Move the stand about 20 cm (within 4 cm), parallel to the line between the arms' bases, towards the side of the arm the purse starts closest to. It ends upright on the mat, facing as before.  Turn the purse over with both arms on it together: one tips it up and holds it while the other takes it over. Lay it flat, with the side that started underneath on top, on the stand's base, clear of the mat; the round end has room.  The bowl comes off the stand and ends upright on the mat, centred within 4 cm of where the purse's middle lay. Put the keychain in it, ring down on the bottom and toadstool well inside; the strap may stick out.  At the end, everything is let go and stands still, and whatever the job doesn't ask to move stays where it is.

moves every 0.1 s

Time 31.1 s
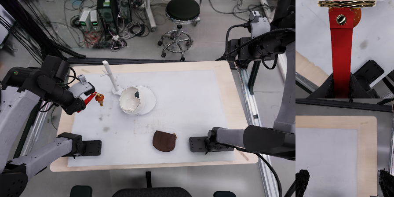C566 R582607343498589546600501503094 L429644307516599506569493427017

L495523494507507492500
L497527503509506491500
L495532514509504491500
L498529526510504492500
L502521530511505493500
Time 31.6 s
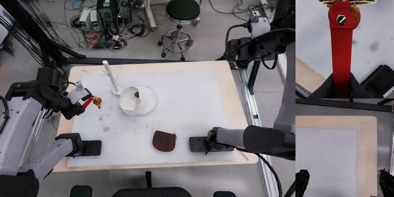C566 R582607343498589546600501503094 L424655309521597512567494426017

L504521535510505494500
L504521538509504494500
L503523542508503494500
L503517532507502495500
L501519529507501495500
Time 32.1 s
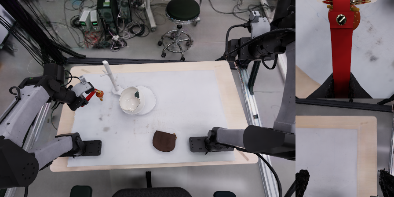C566 R582607343498589546600501503094 L423663322524596516565497424017

L499523528507501495500
L499524523505501495500
L496526518504502495500
L494524513504502496500
L495522505502501496500
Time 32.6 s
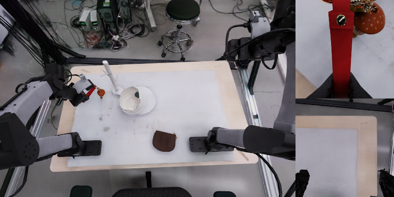C566 R582607343498589546600501503094 L419672331525594521566500425017

L497520503502502496500
L499517503502502496500
L500517503501502496500
L501516501501502496500
L503511499501502496500
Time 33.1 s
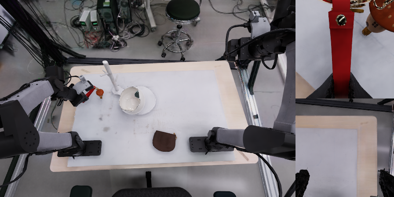C566 R582607343498589546600501503094 L416677333525594522565501424017

L504510497500502496500
L506511496500501496500
L506513495499501496500
L505513494499501496500
L505512494499501496500
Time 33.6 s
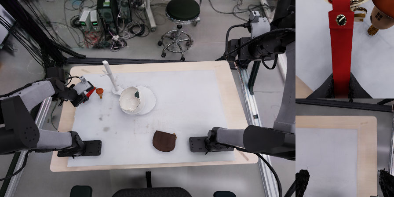C566 R582607343498589546600501503094 L415681335525594523564502424017

L506509494504501490500
L508506493508501484500
L509504494512501480500
L513500497515503478500
L515497501518504478500
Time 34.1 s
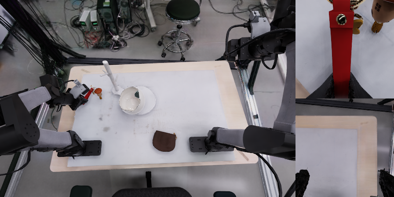C566 R582607343498589546600501503094 L413683333538586533567499426017

L516497501519504478500
L516497501520505477500
L516497501520505477500
L516497501521505477500
L516495500521505478500
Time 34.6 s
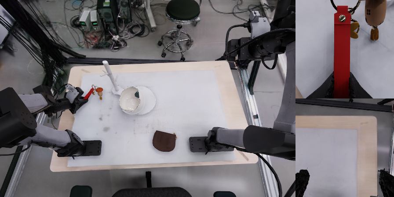C566 R582607343498589546600501503094 L414683334556566550567498426017

L515493500521505478500
L515493499520504479500
L514493497520503478500
L513492496520503478500
L512492495515502484500
